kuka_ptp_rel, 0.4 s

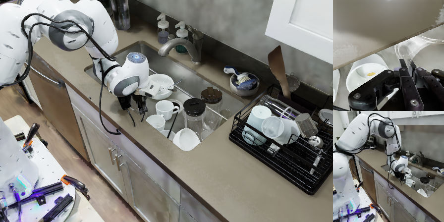R joints -9 44 11 -121 0 169 19, 565 43 -84, 8 13 -99, 33 93 15, 8. Camera 17 -743 887, 47 52 -72, 73 -68 -1

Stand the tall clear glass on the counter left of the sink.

PTP_REL {A1 -1.24, A2 -6.52, A3 1.40, A4 -2.85, A5 0.53, A6 -3.67, A7 0.23}
GRIP(0.0)
